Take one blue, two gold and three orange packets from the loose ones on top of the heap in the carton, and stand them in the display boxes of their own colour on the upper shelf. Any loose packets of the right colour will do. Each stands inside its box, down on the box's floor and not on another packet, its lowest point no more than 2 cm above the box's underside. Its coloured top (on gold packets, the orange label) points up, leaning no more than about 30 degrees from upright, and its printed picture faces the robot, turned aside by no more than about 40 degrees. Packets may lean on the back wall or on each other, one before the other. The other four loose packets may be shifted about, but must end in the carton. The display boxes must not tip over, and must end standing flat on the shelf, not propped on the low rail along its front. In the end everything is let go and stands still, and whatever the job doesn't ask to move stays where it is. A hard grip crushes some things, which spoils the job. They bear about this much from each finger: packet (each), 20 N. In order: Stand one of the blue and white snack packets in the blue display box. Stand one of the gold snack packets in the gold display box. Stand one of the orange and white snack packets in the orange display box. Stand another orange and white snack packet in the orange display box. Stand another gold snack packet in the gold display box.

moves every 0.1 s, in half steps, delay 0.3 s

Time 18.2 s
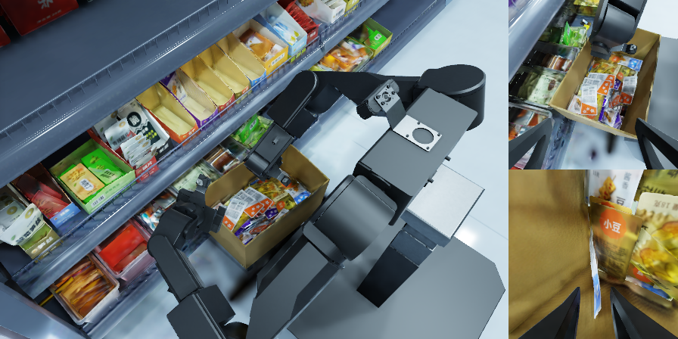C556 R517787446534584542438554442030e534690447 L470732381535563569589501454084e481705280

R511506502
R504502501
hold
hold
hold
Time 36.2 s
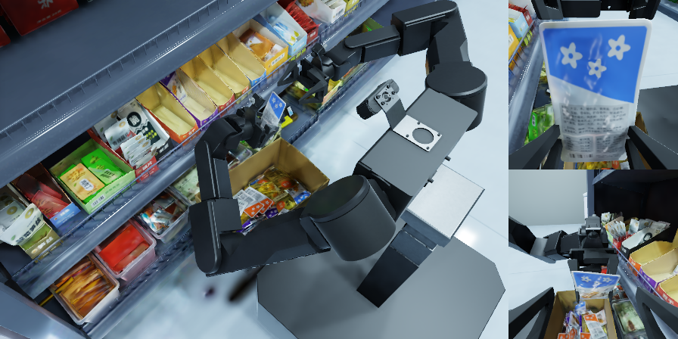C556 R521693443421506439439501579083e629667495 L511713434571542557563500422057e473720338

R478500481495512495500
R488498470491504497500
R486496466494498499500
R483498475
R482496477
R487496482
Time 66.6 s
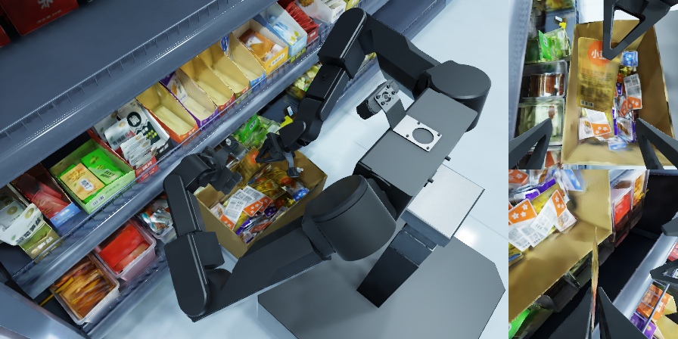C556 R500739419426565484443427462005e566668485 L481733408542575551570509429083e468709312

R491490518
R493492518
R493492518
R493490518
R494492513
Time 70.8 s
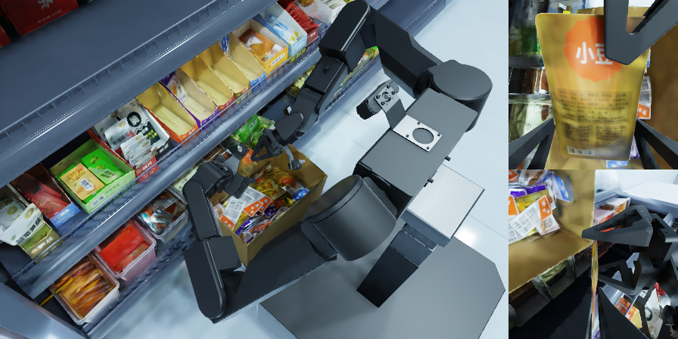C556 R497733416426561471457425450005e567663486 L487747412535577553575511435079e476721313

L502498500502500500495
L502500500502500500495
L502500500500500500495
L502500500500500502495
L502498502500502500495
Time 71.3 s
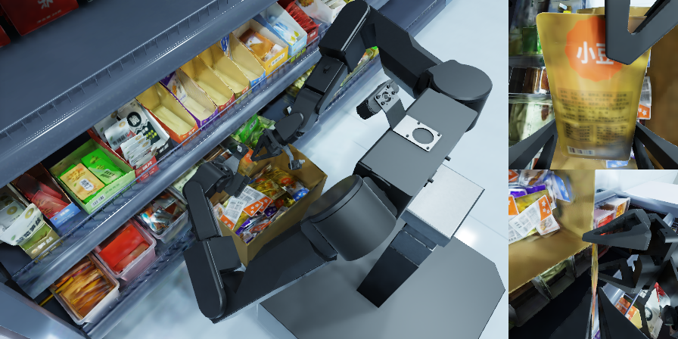C556 R497733416426561471457425450005e567663486 L487747412535577553576510435069e477721313

L502498502500502500495
L500498502500500500495
L498498502500500500495
L500498500500500500495
L500500500500500500495
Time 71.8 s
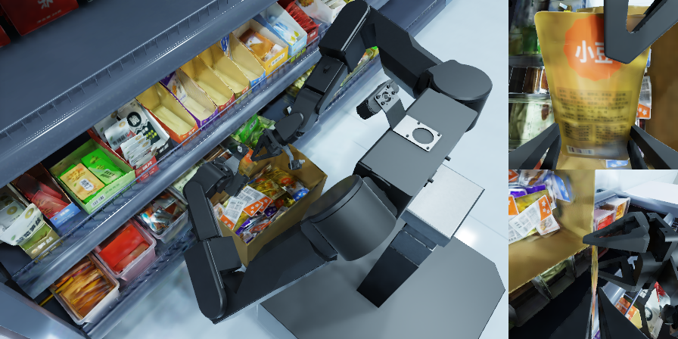C556 R497733416426561471457425450005e567663486 L487747412535577553576511435059e477721313

L500500500500500500495
L498498500500500500507
L500500500
hold
hold
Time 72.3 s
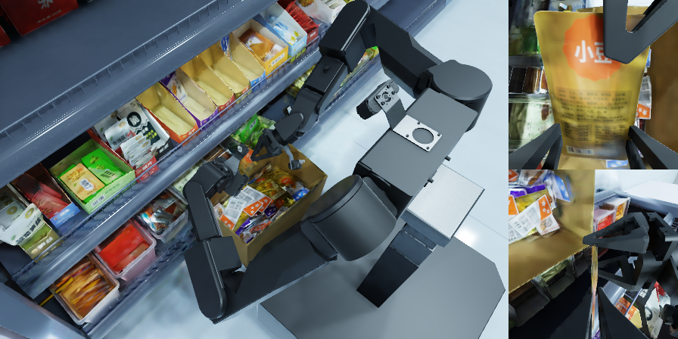C556 R497733416426561471457425450005e568663486 L487747412535577553576511435057e477721313

R500500500500500498528
R500500500500500500528
R500500498500500500519
hold
hold
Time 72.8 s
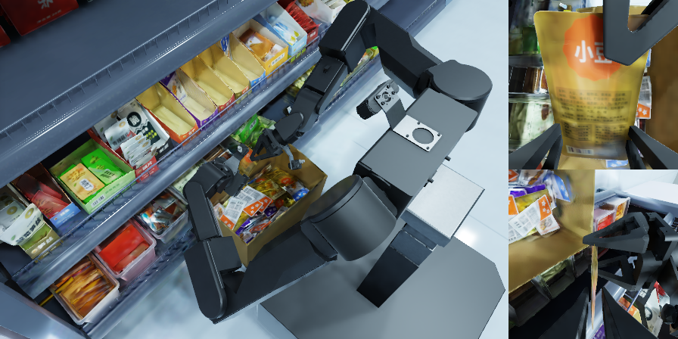C556 R497733416426561471457425450021e568663486 L487747411535577553576511435057e477721313

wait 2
R530474511
R563450521
R566446529476506500510 L511490518514508501500
R552464517451510499510 L523478537529516501500
R542486521442516496515e611554531 L527472548533518502500
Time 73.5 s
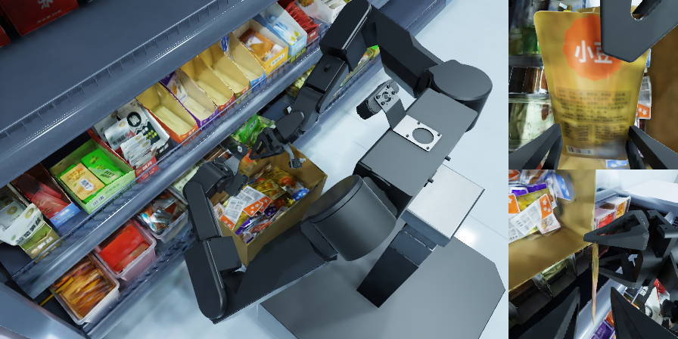C556 R499731419426562472456425450031e571663488 L487747411535577553576511435057e477722314

R545496523442516494511e610560523 L528478544533518500500
R542492521440516496515 L526480542532518498500
R538488522441514498511 L524482542530516499500e529530539
R541490523442514496515 L526478546530516497500e526524542
R540494530444518494511 L525476538531518501500
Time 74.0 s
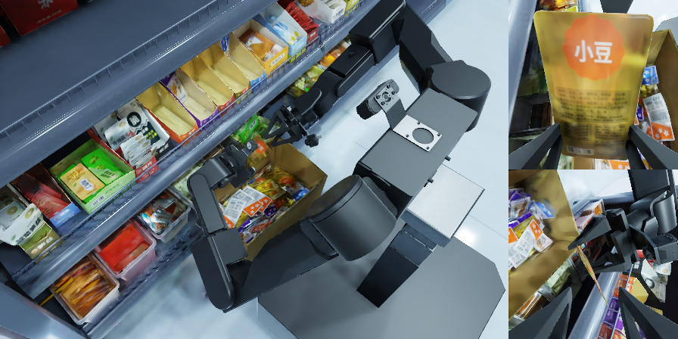C556 R509722425422546457453412489049e595665495 L494740420543563564563531428057e482728321

R538492530444518496515 L527466548535518500500
R537494526442516496511 L537458548536520500500e472478515
R537494526442514496515 L531462539535520504500e442454496
R537494528444514496511 L523480526529524513500
R524500518469510497507 L511494514514512508500
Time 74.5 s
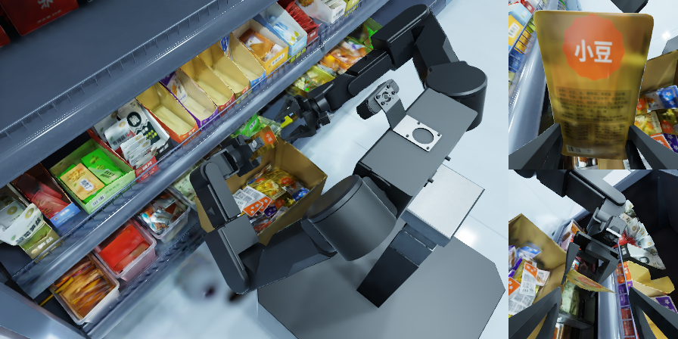C556 R518716430417521448454421541071e614672496 L501735433555541573553550432057e488734331

R511508506493504497500e521514494 L505504503499504504500
R504506497 L495504497
R504506497 L494502499
R506508497 L493502497
R506510497 L493502497
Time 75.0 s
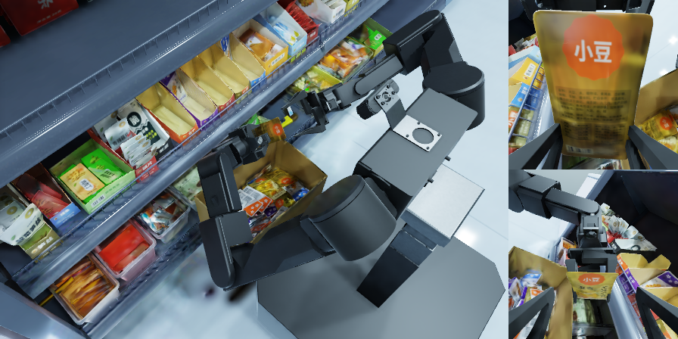C556 R523713435414507450458437565083e623675495 L506730438562531572543563436057e481728332

R504508497 L496502499
R504504499 L496502499
L496500499
L496502499
L496500499
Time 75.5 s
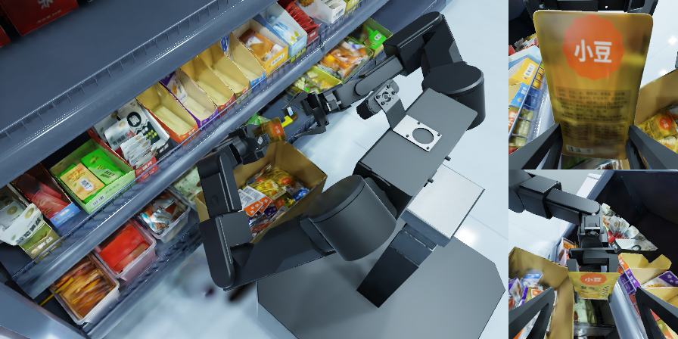C556 R523714434414507450457438565083e623676494 L506730438562531572543563435057e481728332

hold
hold
hold
hold
hold
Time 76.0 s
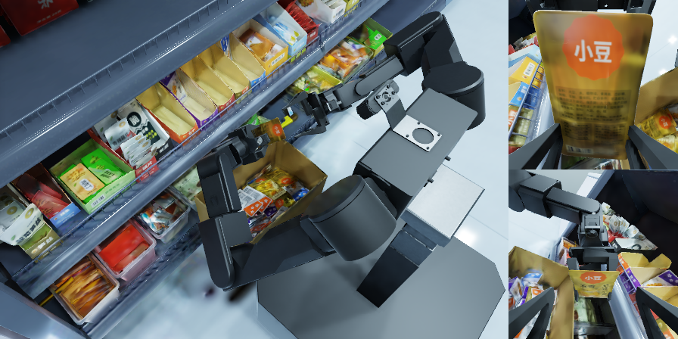C556 R523714434413507450457438565083e623677494 L506731438562531572543563435057e481728332

R486500490496504501500
R477500484494506503500
R473496472491502504500
R477494472492498503500
R478496481
R479498487
R479498485
R479500487
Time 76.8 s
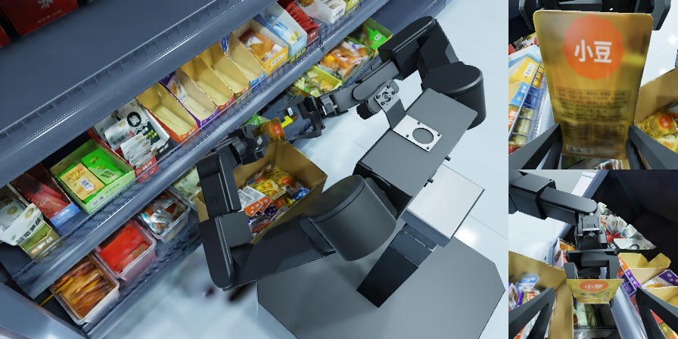C556 R520715432412505453460439568083e620680494 L506730438562531572543563435057e481728332

R478500490
R480500489
R485500495
R488502500
R490502502
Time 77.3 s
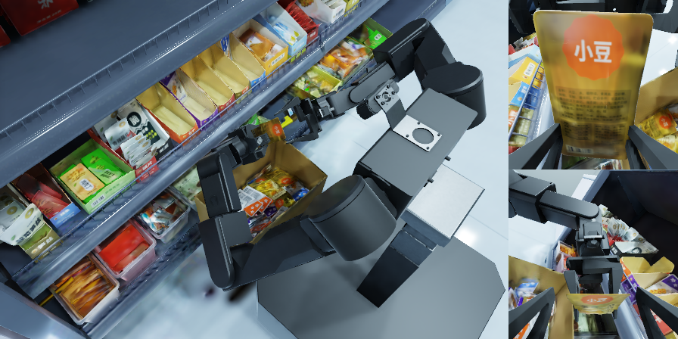C556 R517714429412504452460439568083e616682494 L506730438562531572543563435057e481728332

R490502502
R488502502
R490502502
R492502501
R494502503
R496500503
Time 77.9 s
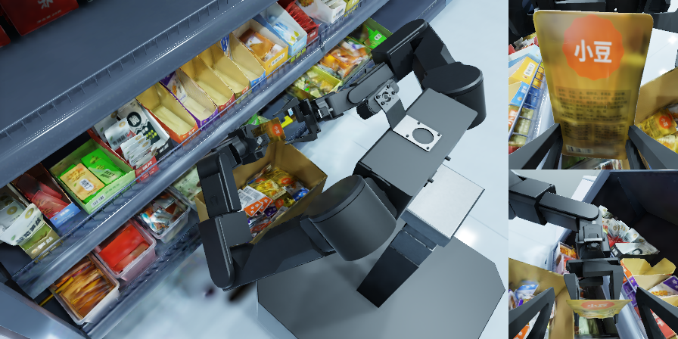C556 R516714428412504452460440569083e615682494 L506730438562531572543563435057e481728332

hold
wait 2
R500498500500500500495
R500500500500500500495
R500500500500500500495
R500500500500500500495
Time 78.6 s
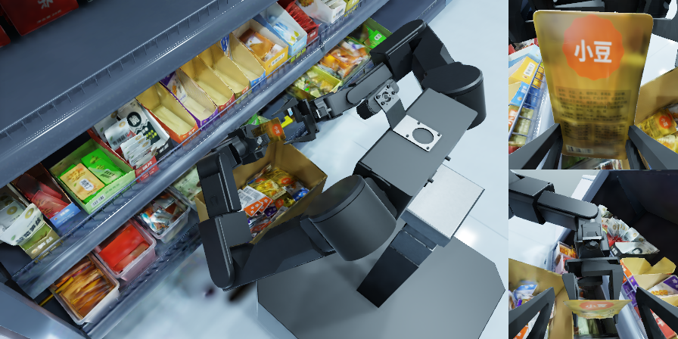C556 R515714428412504452460440569083e614683494 L506730438562531572543563435057e481728332

R500500500500500500495
R500500500500500500495
R500500500500500500495
R500500500500500500495
R500500500500500500495
